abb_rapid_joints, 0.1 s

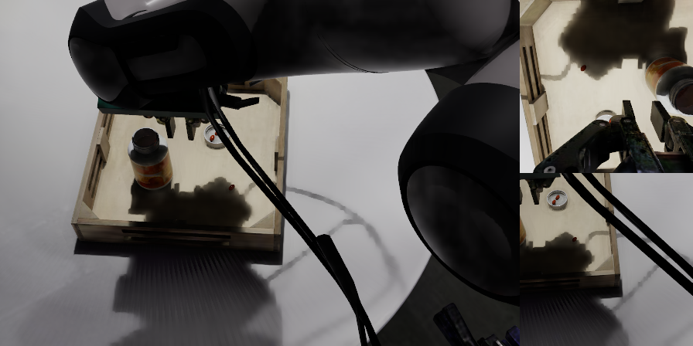R joints 7 34 0 -97 1 128 46, 665 83 111, -2 0 -100, 63 78 -1, 24. Camera 160 278 806, 47 -30 -83, -54 -84 0
MoveAbsJ [7.1,33.8,0.2,-97.4,1.3,127.9,45.8], vmax, fine, tool0;
g_MoveTo 24.1;

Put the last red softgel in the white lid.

MoveAbsJ [9.8,28.8,-4.8,-111.6,5.1,137.4,67.6], vmax, fine, tool0;
g_MoveTo 24.4;
